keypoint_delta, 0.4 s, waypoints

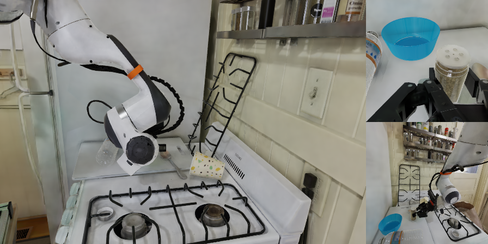R -115 392 840, -7 40 91, 100 -1 9, 42. Camera 458, 2 32 95, 100 -5 0

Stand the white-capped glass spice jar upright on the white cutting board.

R500500500532499503468501497
